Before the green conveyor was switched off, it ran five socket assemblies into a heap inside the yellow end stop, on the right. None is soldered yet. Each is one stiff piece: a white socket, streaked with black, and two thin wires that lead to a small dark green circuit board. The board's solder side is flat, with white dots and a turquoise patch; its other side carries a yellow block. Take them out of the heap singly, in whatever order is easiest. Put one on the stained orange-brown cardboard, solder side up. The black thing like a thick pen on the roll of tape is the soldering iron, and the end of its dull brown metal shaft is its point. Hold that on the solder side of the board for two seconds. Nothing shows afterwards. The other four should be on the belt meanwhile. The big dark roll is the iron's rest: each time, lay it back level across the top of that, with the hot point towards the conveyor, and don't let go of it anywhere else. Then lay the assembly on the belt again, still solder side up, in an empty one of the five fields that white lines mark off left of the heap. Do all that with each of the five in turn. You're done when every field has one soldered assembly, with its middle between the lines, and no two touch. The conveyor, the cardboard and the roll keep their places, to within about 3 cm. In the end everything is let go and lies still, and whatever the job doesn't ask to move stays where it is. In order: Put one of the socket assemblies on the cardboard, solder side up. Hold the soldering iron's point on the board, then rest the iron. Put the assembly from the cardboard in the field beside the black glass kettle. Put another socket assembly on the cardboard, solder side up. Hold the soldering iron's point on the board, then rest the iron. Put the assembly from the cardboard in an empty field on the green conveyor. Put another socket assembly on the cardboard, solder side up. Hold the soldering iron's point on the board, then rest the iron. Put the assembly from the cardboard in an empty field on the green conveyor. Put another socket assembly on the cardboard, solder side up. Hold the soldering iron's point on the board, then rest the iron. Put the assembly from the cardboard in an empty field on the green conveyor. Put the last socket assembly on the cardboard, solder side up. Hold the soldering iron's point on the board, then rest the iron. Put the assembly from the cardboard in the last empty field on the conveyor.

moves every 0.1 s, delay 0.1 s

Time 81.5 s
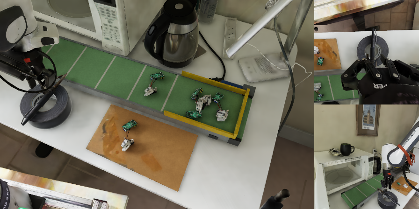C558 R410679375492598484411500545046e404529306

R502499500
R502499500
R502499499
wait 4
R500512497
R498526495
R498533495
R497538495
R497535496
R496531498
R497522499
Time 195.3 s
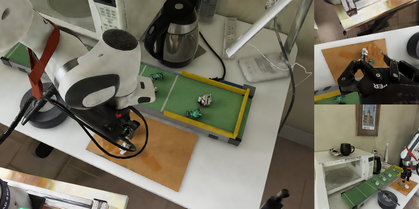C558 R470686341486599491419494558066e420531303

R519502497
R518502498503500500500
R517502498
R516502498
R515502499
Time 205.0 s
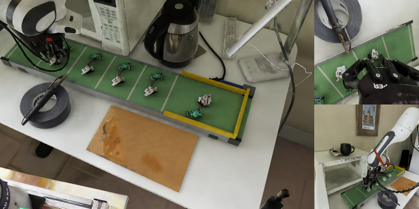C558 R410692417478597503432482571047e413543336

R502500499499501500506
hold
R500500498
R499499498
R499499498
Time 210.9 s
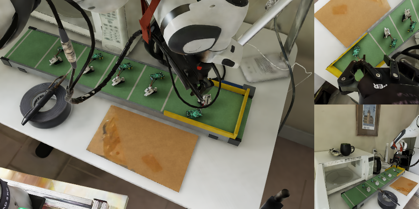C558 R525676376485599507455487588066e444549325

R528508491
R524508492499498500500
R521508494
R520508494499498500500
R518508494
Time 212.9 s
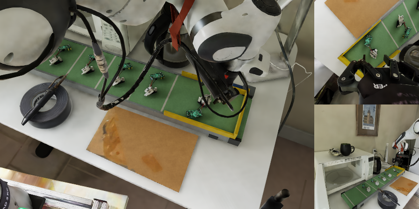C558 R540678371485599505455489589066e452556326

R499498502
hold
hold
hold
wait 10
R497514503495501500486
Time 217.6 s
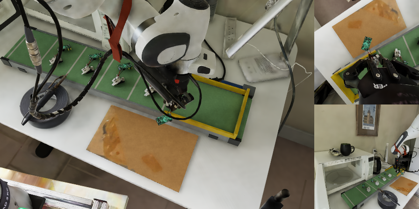C558 R507683362492599488438504579032e435542322

R455494483502492500490
R453495483502491500490
R452497482502491499490
R448500480502490499490
R447508480502490499490
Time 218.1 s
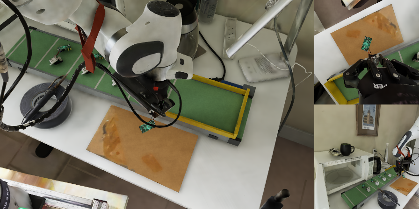C558 R494685358494599487431505572032e430538318

R451515482502490499490
R457518484502491500490
R466514487501493500490
R475513491501494500490
R484513494501495500490
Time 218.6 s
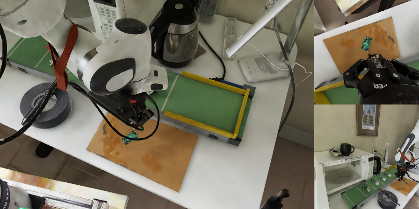C558 R481693353496599487425506566032e427537318

R488514496501496500490
R490514496501496500490
R491512497501496501490
R492510497501496501490
R493509498501497501490
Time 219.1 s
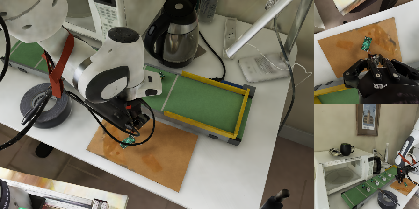C558 R479698352498599486423507564032e429539321

R494508498
R494508498
R495506498
R495503499
R495500499
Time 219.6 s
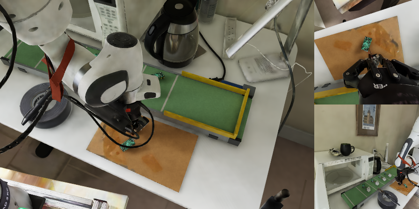C558 R479701352499599486423508563032e430540323

R495500499
R495500499
R495500499502499502521
R495500499501499502521
R495500499501500502521
R495500499501500501514
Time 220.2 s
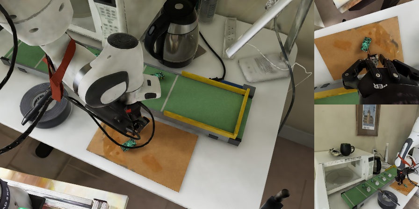C558 R478701352498599487422507562047e430540323

R497499499501500501505
R498498499
R499498499
R500498500
R500498500
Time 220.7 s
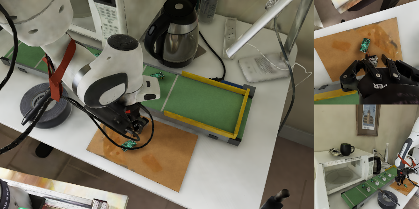C558 R478702352497599487422505562053e430540323

R500497500
R499498500
R499498500
R499498500
R499498500
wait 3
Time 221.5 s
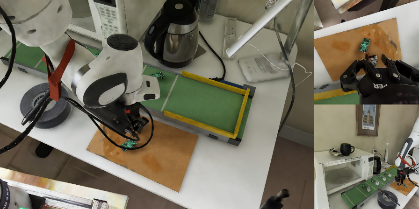C558 R478701352497599488422505562053e430539322

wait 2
R494484504
R488468507
R475464511499499501494
R463464512498498501494
R456470511498497501500
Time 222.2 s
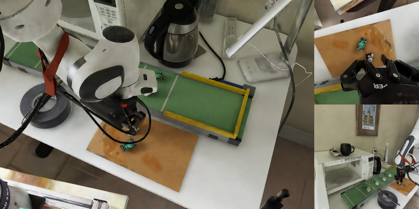C558 R473694356496599489421504561047e425536317

R463479506497498501500
R462485506497498501500
R462488506497498501500
R458489509497497500500
R465490507497498500500
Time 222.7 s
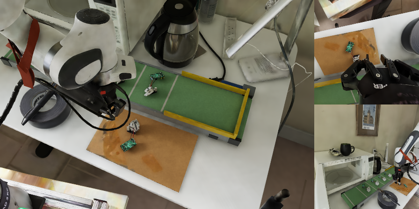C558 R458688360495599489418502558047e418532311

R463490508497498500500
R462489508497498500500
R458489510497497500500
R464490508497498500500
R463490509497498501500
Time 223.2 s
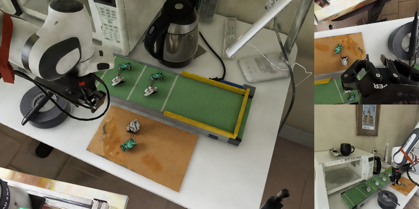C558 R444685365494599488415502553047e413530308

R461490510497499501500
R456489512497499501500
R462490510
R461490510498500501500
R461490510498500502500
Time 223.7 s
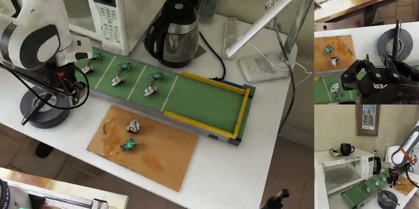C558 R430683369494599487413501549047e409529306

R461491510498499502500
R463491509
R473493506
R478493506497501500500
R481494505497501501500
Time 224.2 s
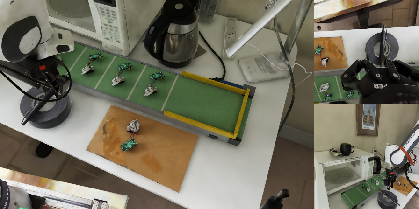C558 R419681373493599487412500547047e406529304

R482494506497501501500
R483494506
R484494506
R485495506
R486495506
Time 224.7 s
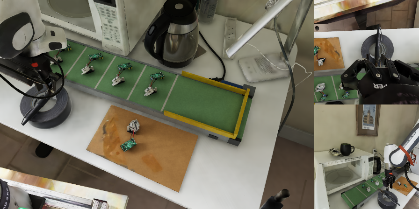C558 R414680374492599487411499546047e405529304

R486495506498501500500
R488495506
R490496504
R492496503497502501500
R494496503497502501500
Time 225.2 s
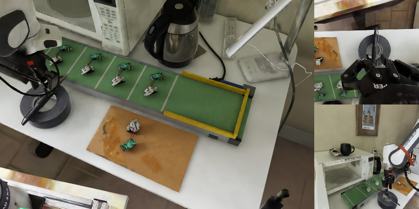C558 R412679375493599487411499545047e404529304

R495496503497502500500
R495497503498502500500
R495497503
R496498503
R498498502
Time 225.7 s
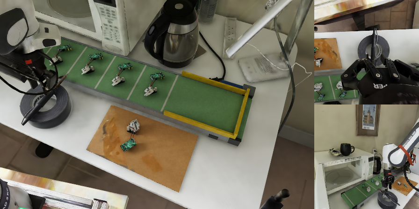C558 R411679375492599485411500546047e404529304

hold
hold
R502502499
R502502499
R501502499
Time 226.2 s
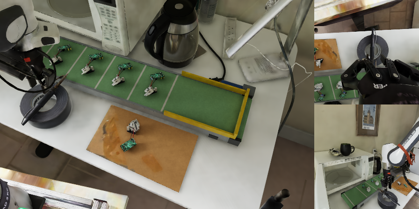C558 R410678375492599485412500547047e404529304

hold
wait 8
R500513498
R499527496
R498534495
R498536495
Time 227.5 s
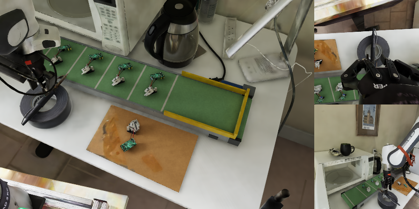C558 R410683374492598485412500547047e405530308

R498532497
R498527499
R498517501
R498510502
R498504503501499501460
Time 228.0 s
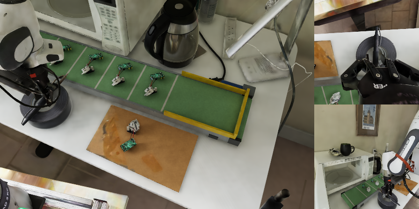C558 R410692372493598483412501547047e406532316

R498501504501499501460
R498500505502499501460
R498499505502499501466
R498500504501500501475
R499500503501500501481
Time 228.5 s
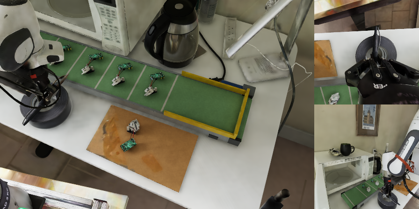C558 R410692372492598484411501546020e406532317

R499500502501500500481
R499500501500500500481
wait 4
R506487494
R511474488
R521470477496504503490
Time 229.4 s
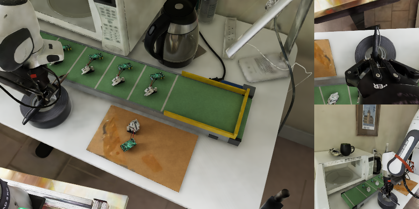C558 R410692373492598484411500546020e406532315

R530468467493507506490
R535471460492509508490
R536476457491511509490
R534481456491511509490
R531484457491511509490
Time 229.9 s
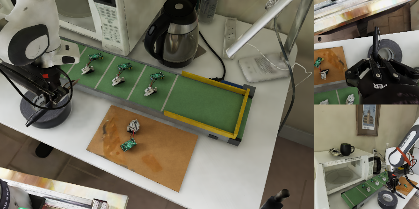C558 R422684362482595476417498556020e409530308

R530485458491511510490
R530485459490511510490
R531485461490511510490
R532485462490511509490
R534486461490510509490
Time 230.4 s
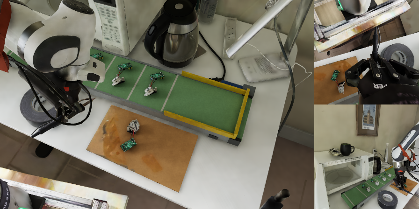C558 R432681348467589470427496568020e413530305

R535488460489509509490
R537489459488509509490
R536491460488508508490
R533492464489507507490
R528493468490505506490
